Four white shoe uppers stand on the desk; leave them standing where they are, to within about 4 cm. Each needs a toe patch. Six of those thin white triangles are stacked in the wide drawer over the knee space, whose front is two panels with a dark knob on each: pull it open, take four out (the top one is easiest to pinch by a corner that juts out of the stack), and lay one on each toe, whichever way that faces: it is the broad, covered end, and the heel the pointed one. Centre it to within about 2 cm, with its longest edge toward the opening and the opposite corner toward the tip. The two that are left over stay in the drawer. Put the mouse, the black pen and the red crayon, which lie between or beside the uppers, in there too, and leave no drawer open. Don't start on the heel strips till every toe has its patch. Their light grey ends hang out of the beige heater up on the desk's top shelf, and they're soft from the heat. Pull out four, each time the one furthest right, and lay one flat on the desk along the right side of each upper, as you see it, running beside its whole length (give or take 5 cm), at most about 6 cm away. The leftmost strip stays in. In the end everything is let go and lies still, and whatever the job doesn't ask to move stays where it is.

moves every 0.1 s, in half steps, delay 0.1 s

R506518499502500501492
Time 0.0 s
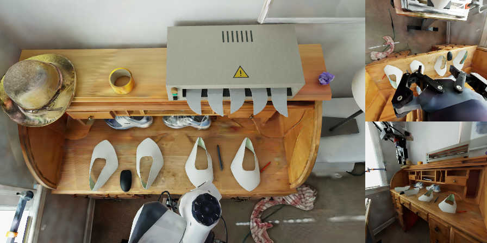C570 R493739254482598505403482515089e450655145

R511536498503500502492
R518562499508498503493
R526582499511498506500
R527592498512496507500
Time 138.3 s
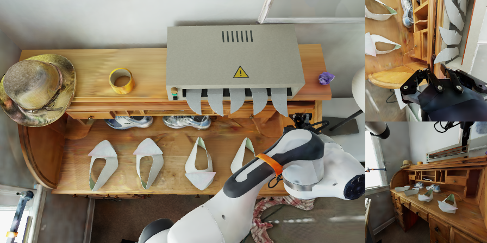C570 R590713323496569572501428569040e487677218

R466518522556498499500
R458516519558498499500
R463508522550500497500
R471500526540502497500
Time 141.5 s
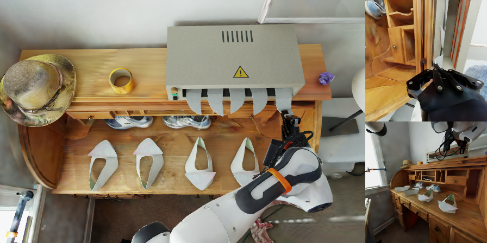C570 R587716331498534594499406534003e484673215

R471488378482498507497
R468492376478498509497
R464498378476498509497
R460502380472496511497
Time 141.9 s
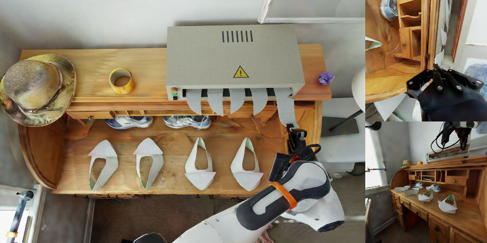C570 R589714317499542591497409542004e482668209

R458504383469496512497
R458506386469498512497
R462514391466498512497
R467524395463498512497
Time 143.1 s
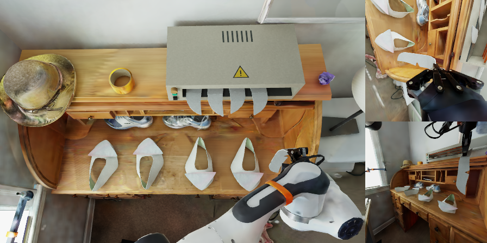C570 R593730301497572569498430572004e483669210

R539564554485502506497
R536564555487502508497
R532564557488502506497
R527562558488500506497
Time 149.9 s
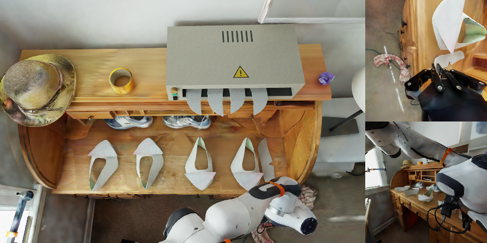C570 R601823279495586550501450586018e503706226

R500462463500500500505
R500430437500500500505
R498390436502496507518
R490362447504490515514
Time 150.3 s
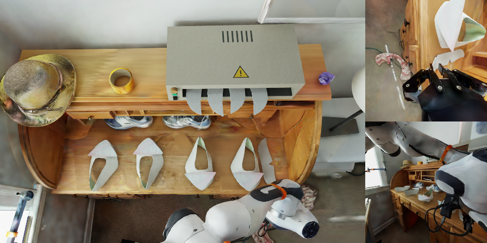C570 R603819275497587550501450587027e503703225

R480346477508484526513
R476342502509482532500
R472350524507486530500
R470358537504490525500
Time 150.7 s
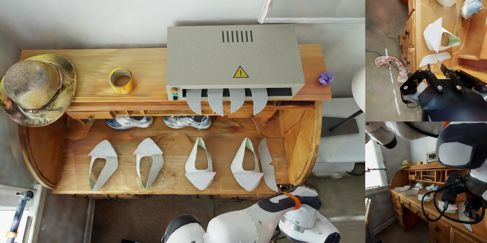C570 R601797272485583554499445584041e502693220

R460370547500494517500
R450376553499496512500
R444378555498498509500
R439378554497500508500
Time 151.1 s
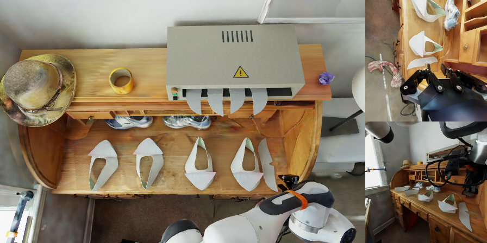C570 R596776280478579557499441581041e499686217

R436378549497502508500
R434378545497502508500
R432378544497502508500
R433378542497502508500
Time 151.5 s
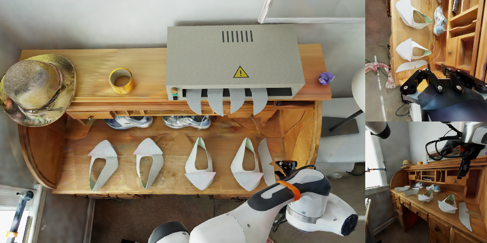C570 R588757291477578559499439579041e492678216

R435378544498502506500
R436378545498502506500
R440382550498502506500
R444384555498502506500
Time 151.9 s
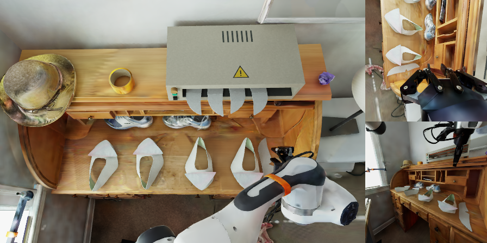C570 R579738301477575562499437577041e485672213

R451388566502502504500
R458392576505502504500
R465398589508502503500
R469402602512502504500
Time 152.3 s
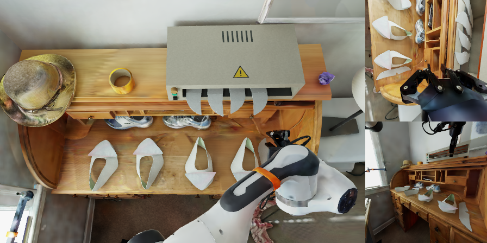C570 R571721312477572566499432574041e480668211

R482434577508502506500
R497468548
R509494524
R513508512495502504500
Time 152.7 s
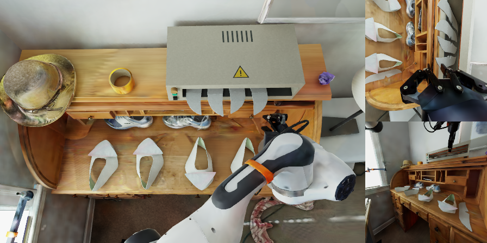C570 R566710321476567570499428569041e479668212

R514510511495502504500
R514508511495502504500
R510504510
R506498509
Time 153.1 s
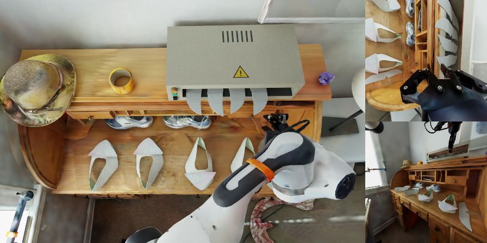C570 R567711322476568569501429570041e480670213

R502490507
R500488503
R498490499
R498494496
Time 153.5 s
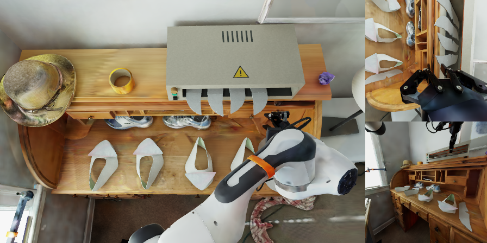C570 R568711323475568569501429571041e482671215

R498500496
R498502496
R497502498
R497502498
R497502498
R497502498
R497502498
R497502498
hold
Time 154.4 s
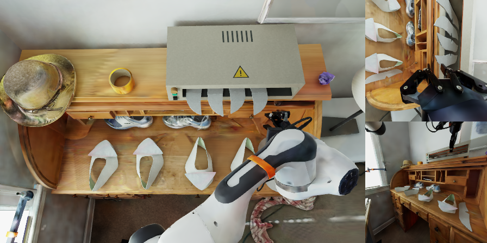C570 R568711323475569569501430571041e482671215

hold
R496498499
R497496500
R497496500
R494500505511500498500
R489504512521500498500
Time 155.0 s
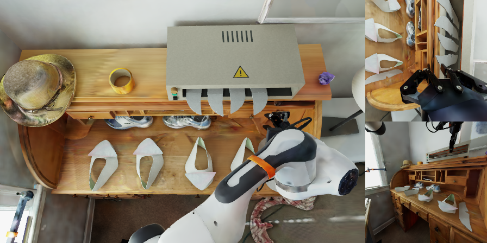C570 R568711323475568569501429571041e482671215

R486508519534502498500
R483514522542502497500
R480516527550502497500
R477516528552502497500
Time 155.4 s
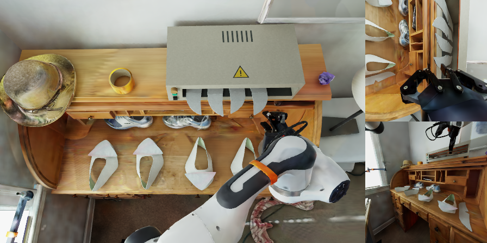C570 R566712326475556579501419559041e480669213

R482512531542502497500
R488508533532504497500
R495500534525504496500
R501494526516504495500
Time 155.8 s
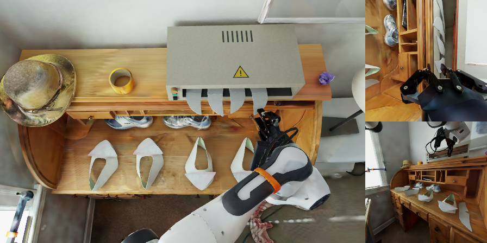C570 R563715331474539588502409541041e478668212

R506494522512502494500
R510494520509502494500
R513496522508504496500
R515500524508504496500
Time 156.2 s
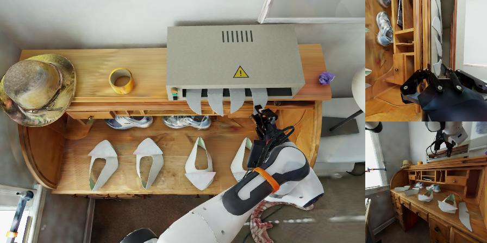C570 R561714334474534591501406535041e478668213

R518504526508504496500
R519506524507504498500
R520508520505504496500
R524508515
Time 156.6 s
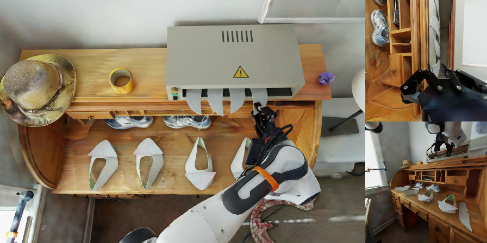C570 R560714337474530592502405532041e478669213

R523506512501502496460
R523504512501502496460
R522504511501502496462
R522504511501502496472
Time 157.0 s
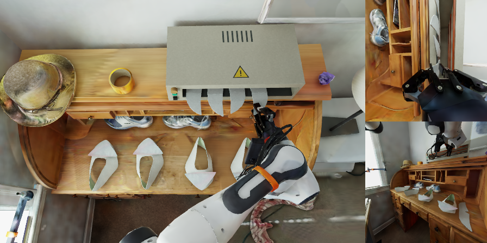C570 R561714337475530592502405532024e478669214

R522504511501502496482
R516504509500502497492
R510504507
R504502505
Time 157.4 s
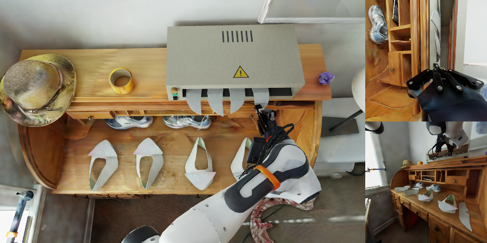C570 R563714338476530592501405531004e479670214

hold
hold
hold
hold
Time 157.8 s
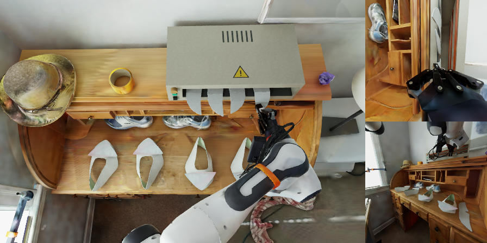C570 R563715339476530592500405531004e480670215

R497496480
R498494463496500502497
R498490436492500501497
R493488412489500502497
R485484394486498502497
R475482384486498505497
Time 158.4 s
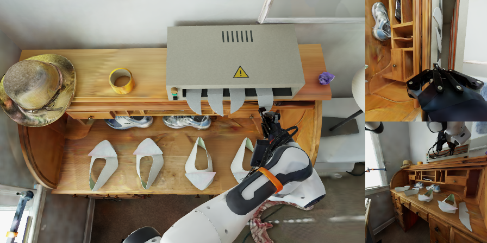C570 R567714334478533592499406534004e480669213

R469486379482496507497
R464490378481496508497
R460498380476496509497
R459504382474496508497
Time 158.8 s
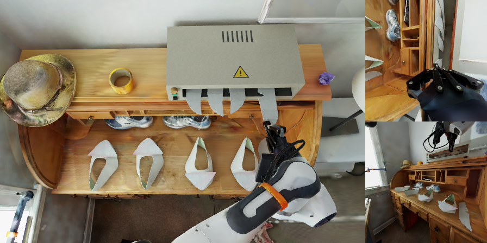C570 R568712319480541589498409541004e477664205

R458508383471496508497
R458510386470496510497
R458514386470496510497
R459518389470496510497
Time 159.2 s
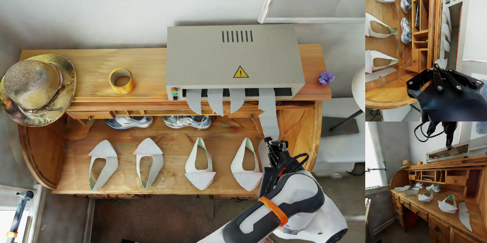C570 R567713305479552583498415553004e474659198

R446534412467498510497
R434548435467498510497
R425558476473498510497
R424564508478500506497
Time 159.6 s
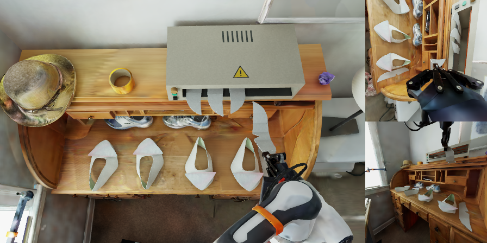C570 R564718294478564574499424565004e472657194

R430566527482500504497
R432566534484502505497
R436562535485502504497
R444564535485502504497
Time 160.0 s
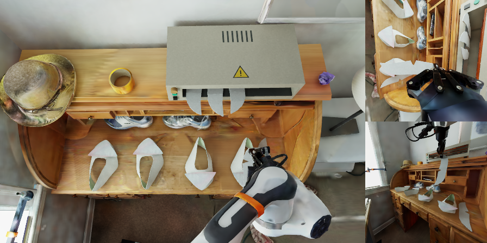C570 R555727301476569569499429571003e470657195

R448566536485502504497
R452568537485502504497
R458572539485502504497
R462572541486502502497
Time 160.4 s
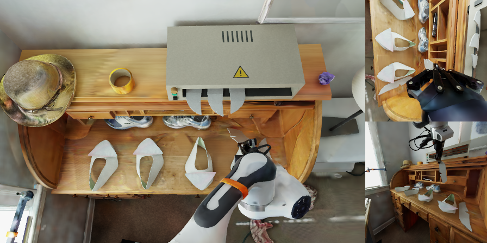C570 R548735308476572565500433574003e469658199

R466572545486502502497
R473570550489504502497
R479568554490504503497
R487568558490504503497
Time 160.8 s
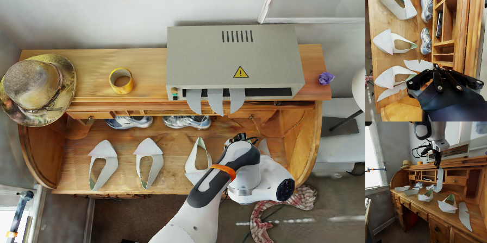C570 R542746316475576561499437578003e468661205

R496568559492504501497
R502568561492504501497
R505570564492504501497
R506570562492504501497
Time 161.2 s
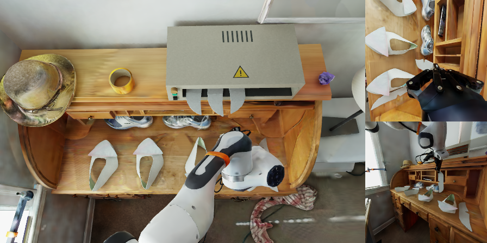C570 R540757324475577558500440580003e469666214

R506570535492504501497
R508568506494502501497
R508558466
R507546438
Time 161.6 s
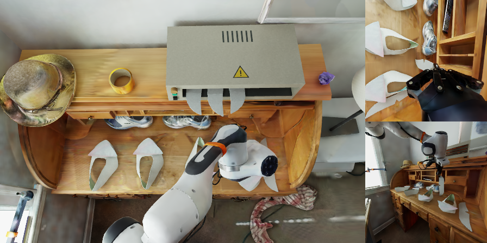C570 R540768329476579556500443582003e471672222

R501538418
R495536406499500502497
R489534402
R482532401499500502497
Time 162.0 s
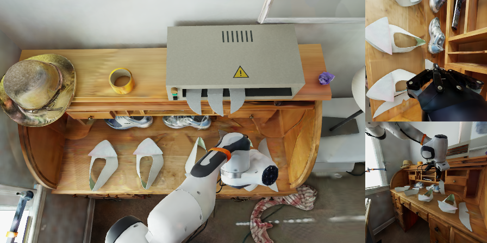C570 R543777321476581554501444583003e472672222

R479534404
R478536406499500502497
R479540409
R479544412499498502497
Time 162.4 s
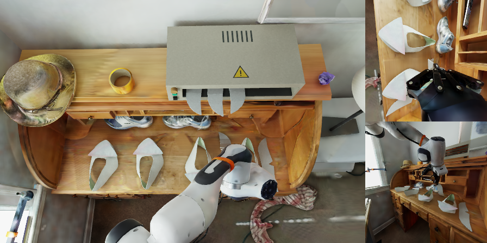C570 R543785309477582553501446584003e472671220

R481548416499498502497
R483550420499498502497
R484554425499500502497
R487560430497500500497
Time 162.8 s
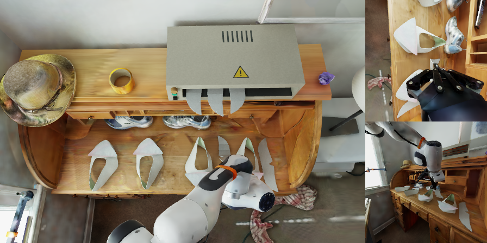C570 R542794299476583551501448585003e473671219

R489568434
R491574438
R492578441497498500497
R494576445
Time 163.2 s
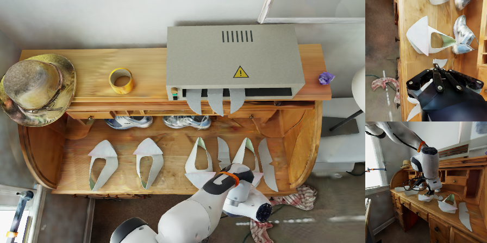C570 R541804290476583550501449586003e474672221

R493556460
R494548468
R495540474
R494534475
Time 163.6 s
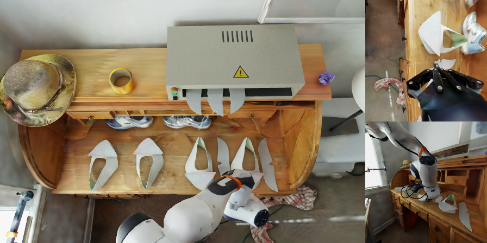C570 R541814285476584549501450587003e477676224

R495530476
R496520479
R495516484
R495514486
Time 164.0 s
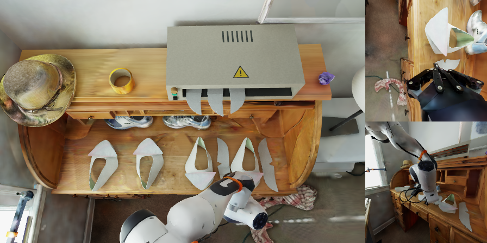C570 R541819282475584549501450587003e478679226

R495514486
R495516486
R498516486
R498516486
